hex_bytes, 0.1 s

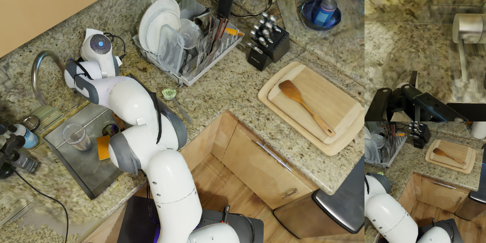R -431 932 773, -47 76 45, -70 -1 -72, 88. Camera 1081, 0 90 44, 100 0 0

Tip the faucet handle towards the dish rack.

7FC7E0859800800800000
